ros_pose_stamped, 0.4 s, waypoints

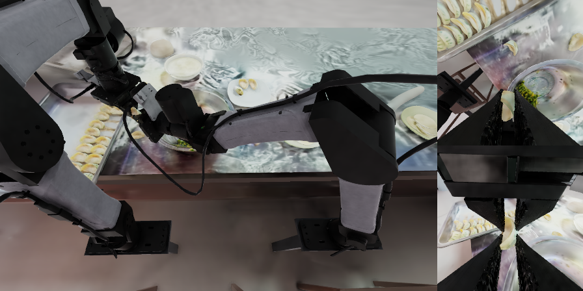R 286 260 164, 46 84 -27, 88 -48 1, 22. L 300 286 169, 0 0 -100, 88 -48 0, 19. Camera -59 51 541, 54 -2 -84, -2 -100 1
right_pose: {position: {x: 0.2856, y: 0.2604, z: 0.1638}, orientation: {x: -0.685, y: -0.409, z: -0.519, w: 0.306}}
right_gripper: {position: 0.0222}
left_pose: {position: {x: 0.3000, y: 0.2860, z: 0.1688}, orientation: {x: -0.861, y: -0.509, z: 0.001, w: 0.002}}
left_gripper: {position: 0.0193}

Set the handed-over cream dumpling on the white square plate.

right_pose: {position: {x: 0.2787, y: 0.2340, z: 0.1695}, orientation: {x: -0.689, y: -0.404, z: -0.518, w: 0.306}}
right_gripper: {position: 0.0216}
left_pose: {position: {x: 0.3083, y: 0.3045, z: 0.1678}, orientation: {x: -0.859, y: -0.512, z: 0.003, w: 0.006}}
left_gripper: {position: 0.0305}
